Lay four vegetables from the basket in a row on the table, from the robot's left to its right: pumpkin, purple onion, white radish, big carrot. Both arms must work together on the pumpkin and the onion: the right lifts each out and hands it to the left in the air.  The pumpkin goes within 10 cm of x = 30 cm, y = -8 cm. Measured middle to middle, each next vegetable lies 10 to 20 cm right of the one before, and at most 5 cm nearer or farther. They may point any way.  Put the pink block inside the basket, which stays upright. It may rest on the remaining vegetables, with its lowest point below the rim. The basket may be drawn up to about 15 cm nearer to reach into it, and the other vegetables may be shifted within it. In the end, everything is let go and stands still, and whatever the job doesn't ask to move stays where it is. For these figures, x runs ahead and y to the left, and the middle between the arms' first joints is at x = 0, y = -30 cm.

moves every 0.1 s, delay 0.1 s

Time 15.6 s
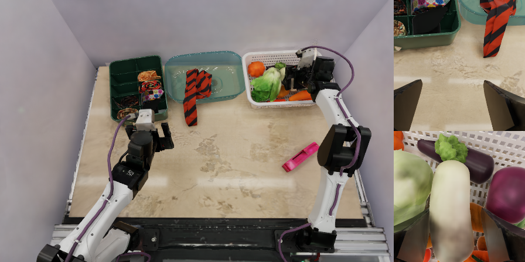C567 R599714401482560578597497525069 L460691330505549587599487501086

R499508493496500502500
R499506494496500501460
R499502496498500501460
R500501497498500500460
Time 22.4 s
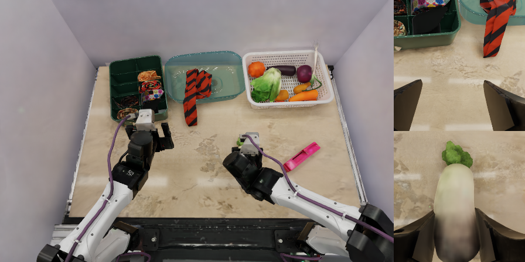C567 R540709308510569572600492495050 L460691330505549587599487501086

R456493498513511506490
R461494499511509505490
R465500499511509504490
R467503499511510504490
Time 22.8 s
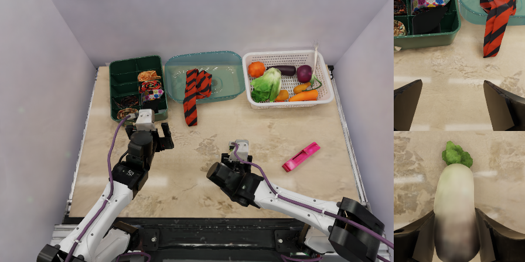C567 R531712303513568572599493489050 L460691330505549587599487501086

R464505498511509504490
R467510499511507504490
R475510504511506505490
R482509510511505505490
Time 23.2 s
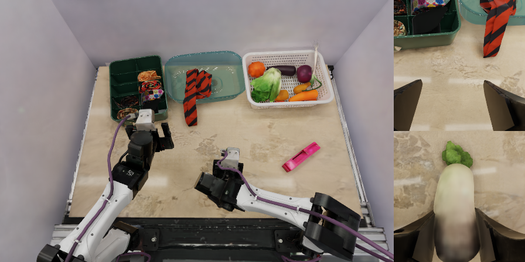C567 R525718299518567572598491483050 L460691330505549587599487501086

R482509510509504506490
R483512509507502505490
R483514507506502505490
R484515506505501505490
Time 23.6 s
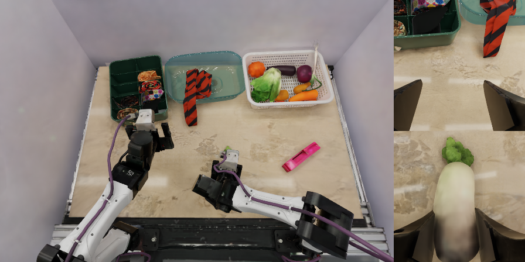C567 R524719300520563575598493480050 L460691330505549587599487501086

R485517505504500504490
R486518503503500504490
R486519502503500504490
R487520502502500504490
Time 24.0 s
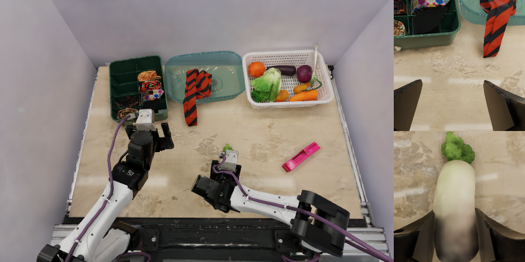C567 R524721301521561576597494478050 L460691330505549587599487501086

R487518501502499504490
R488516501501499504490
R488513500501499503490
R488512500501499503490
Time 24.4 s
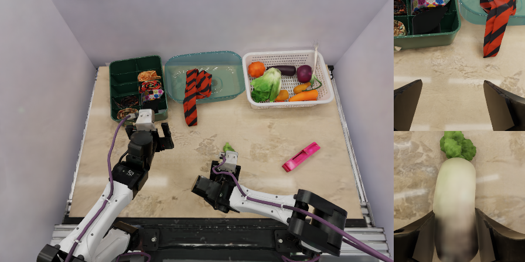C567 R523723301520561577597495478050 L460691330505549587599487501086

R488512500501499503490
R488512500501499503490
R489511500501499503490
R491507500500499503490
